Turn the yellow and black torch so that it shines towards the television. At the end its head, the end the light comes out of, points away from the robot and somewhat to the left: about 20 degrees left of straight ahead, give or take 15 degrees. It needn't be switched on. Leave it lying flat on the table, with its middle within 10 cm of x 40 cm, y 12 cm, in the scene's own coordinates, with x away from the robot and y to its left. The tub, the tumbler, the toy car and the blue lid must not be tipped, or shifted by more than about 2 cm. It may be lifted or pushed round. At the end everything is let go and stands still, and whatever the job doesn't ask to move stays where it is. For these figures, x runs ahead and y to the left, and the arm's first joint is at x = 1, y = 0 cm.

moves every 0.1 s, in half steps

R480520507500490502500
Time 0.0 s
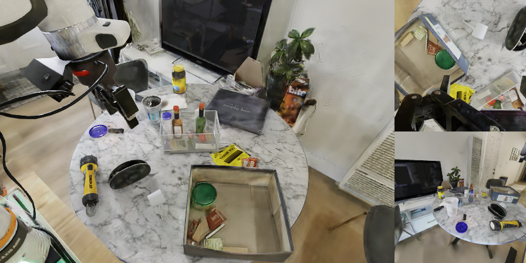C545 R457585340520598499427516567087e355508261

R459538514499482504500
R440556524501472504500
R429564529503468505500
R422566530505466505500
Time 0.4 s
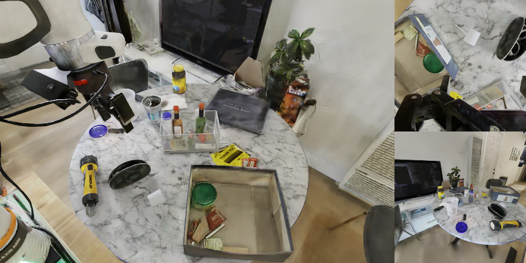C545 R451593343517599498420515558087e356508259

R437550521505472503500
R437550521505472503500
R434552522505470503500
R427560527505468503500
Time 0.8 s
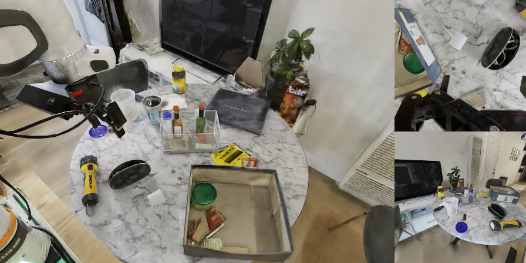C545 R442601346514599500412513546087e357509255

R439548522505474503500
R439550522505472503500
R438552523505470503500
R431560526505468505500
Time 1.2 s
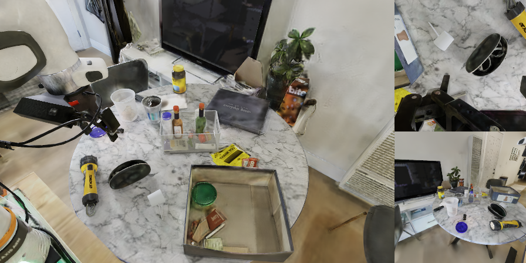C545 R434609349512599502407511534087e360510253

R441550522503474503500
R441554522503474505500
R440558524503472505500
R435566527502468507500
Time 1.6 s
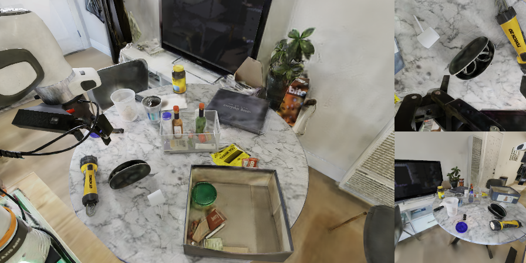C545 R425617351510599503403509521087e364509252

R447556522501474504500
R445560521500474506500
R444564525500472506500
R440572526500468506500e750514473
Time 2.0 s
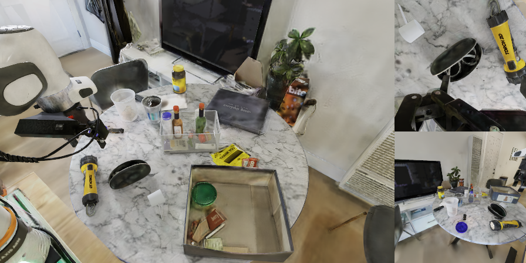C545 R418625354507600503401507507087e376507253

R447562522501476504500e734526471
R440568524502474507500e704524501
R436572525502472507500
R436576525500472506500
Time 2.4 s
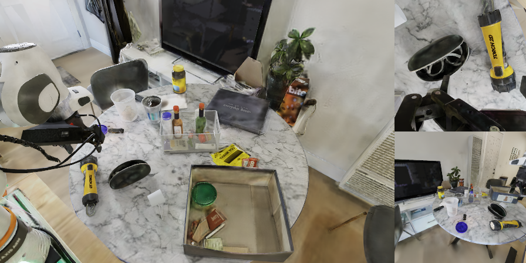C545 R410635357504600504400504493087e403508254

R456560520499480504500e547470592
R463568515496480501500e516456624
R472572513496478501500
R474574514496476501500
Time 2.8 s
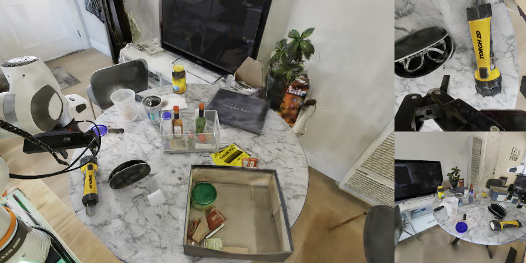C545 R402644359500600503402501482087e409504268

R481568512494476499500
R493552511495480497500
R501544513497484497500
R503536513499486498500
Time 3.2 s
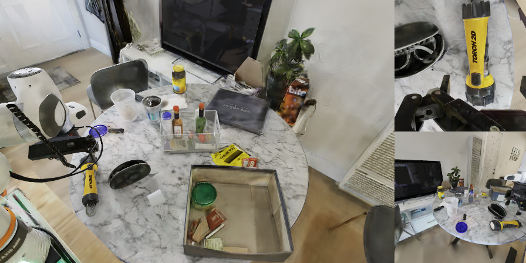C545 R399652360500600501404500474087e407500284

R501532511498488500500
R501528511498488500500
R499524510498490500500
R499522510500492500500
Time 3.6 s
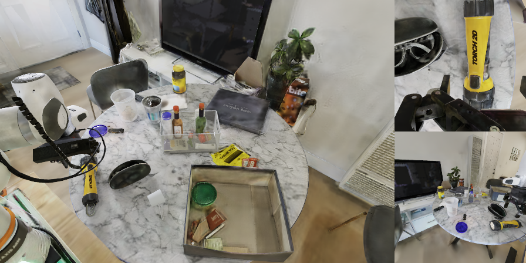C545 R398656360500600500405500469087e404499293

R499522510500492500500
R500520508500492502500
R502514507500494500500e491502537
R504508507
